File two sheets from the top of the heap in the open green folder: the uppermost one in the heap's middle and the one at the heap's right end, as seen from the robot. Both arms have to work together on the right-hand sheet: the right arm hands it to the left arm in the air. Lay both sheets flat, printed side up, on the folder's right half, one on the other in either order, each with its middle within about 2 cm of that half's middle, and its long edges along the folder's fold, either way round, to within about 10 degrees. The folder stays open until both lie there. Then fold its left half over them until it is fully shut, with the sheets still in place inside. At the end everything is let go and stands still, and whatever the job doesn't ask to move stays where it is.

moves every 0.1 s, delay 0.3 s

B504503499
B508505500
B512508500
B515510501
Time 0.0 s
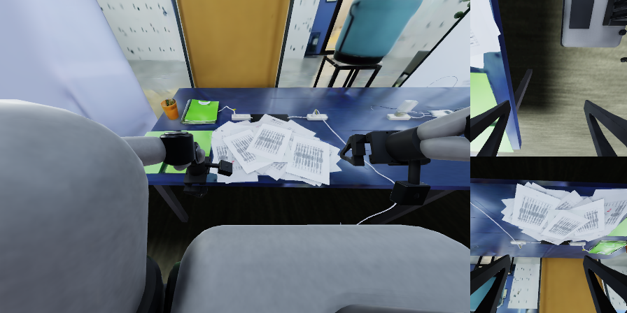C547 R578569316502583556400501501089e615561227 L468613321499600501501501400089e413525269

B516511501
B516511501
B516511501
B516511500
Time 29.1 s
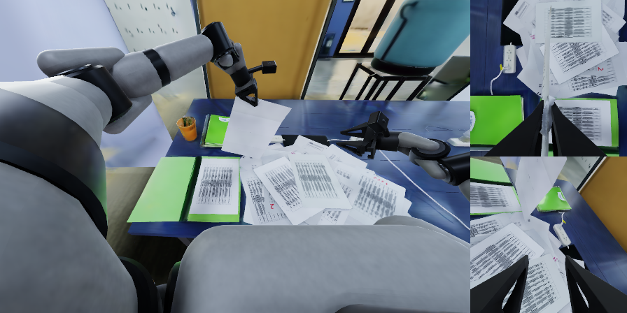C547 R590587353433541562549462578045e615574233 L515568384549587507498509400008e445523304

R494527498496505517500 L445513531502501492493
R485526498495502514500 L449524521501502487493
R481522500495500510500 L451530514501503484493
R475511503496498505500e496507506 L464534487499502486493
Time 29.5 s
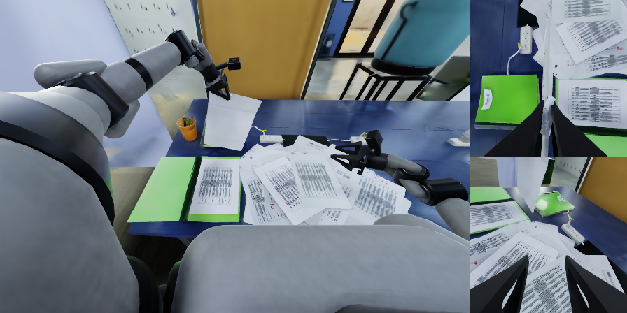C547 R589601351428528564561483577045e611581230 L489569399552585512499514401008e443527304

R471507504497496502500e498505508 L480534462498502488493
R469502505498495499500 L486529450500501494493
R469502505497494497500 L480530448501498499493
R470499505498493495500 L486538448503498501493
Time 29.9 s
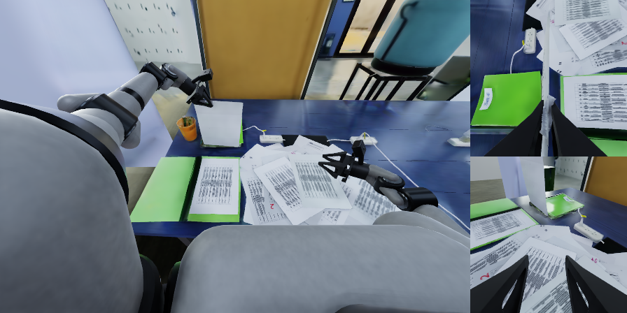C547 R580609351424524561562497578045e609583232 L473581400568573511498516401008e440536303

R469498505498493494500 L490546450505498500493
R469498505498493494500 L494550447506499499493
R469498505499493494500 L493548447507499500493
R470498506499493494500 L492545448509500501493
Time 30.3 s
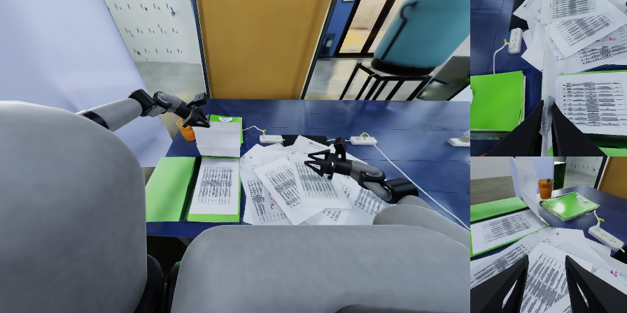C547 R567610352420528554556499583045e611582237 L470594380570570514499521402008e422537286

R470498506499493495500 L494543449510500500493
R470496507499494495500 L495544447512499500493
R471495508499494494500 L496545446514499500493
R470495508499493494500 L497545448516500500493
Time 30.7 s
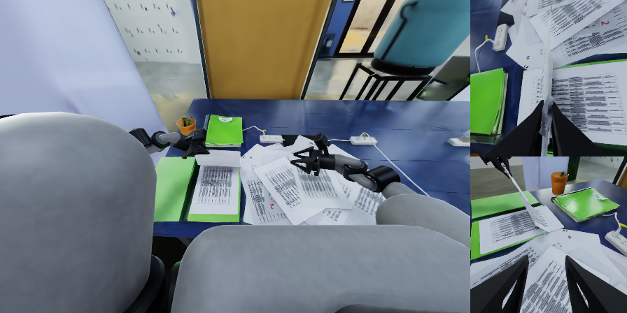C547 R553610353417535544547499588045e613579245 L470613360570567523499534406008e414538274

R470494508500493495500 L497544450517500499493
R470494508500494496500 L499539454514500499493
R469495508499494496500 L500536457510500499493
R474496507499494496500e492499524 L499524471506500500493
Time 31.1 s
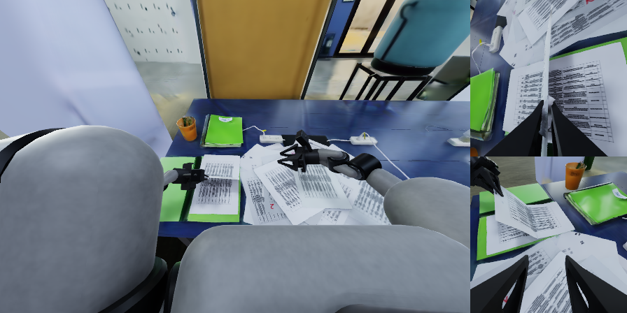C547 R540611355416543534538500593045e613577255 L468631340570560539498555417008e411541266

R481497508499495497500e493498521 L497516480
R488498506500497497500 L497508490
R492499505 L497506494501499501493
R496500502 L498504496
